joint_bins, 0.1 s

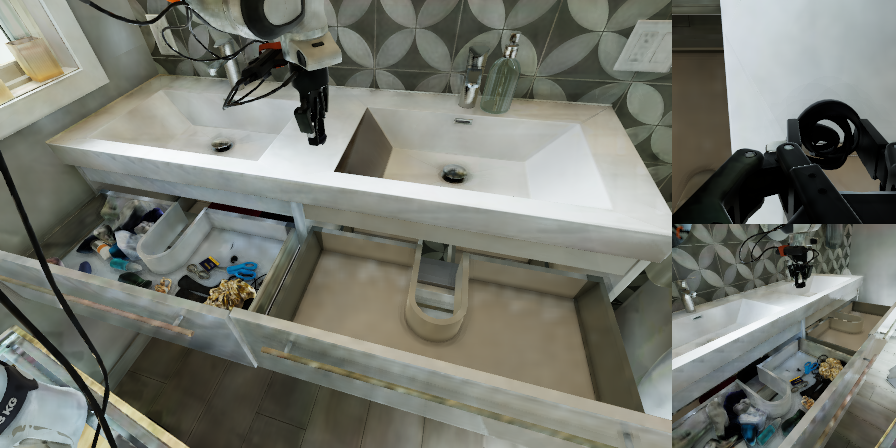R joints -1 28 -12 -94 7 122 65, 670 -127 74, 0 0 -100, 98 19 1, 41. Camera 125 -499 450, 60 37 -71, 48 -88 -6

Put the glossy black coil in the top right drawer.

128 128 128 128 128 128 128 3
